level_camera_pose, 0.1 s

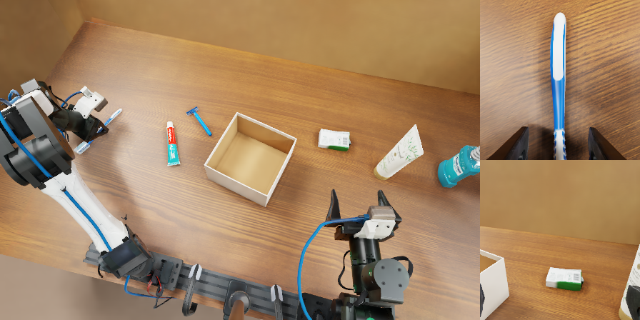R 252 637 206, 5 2 100, 100 -5 -5, 97. L -435 817 487, 28 88 38, 82 -2 -57, 42. Camera 832, 0 91 42, 100 0 0
R563659301505502600600495495097 L391704372528588538582498443042

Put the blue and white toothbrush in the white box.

L391704372527589538582499443038
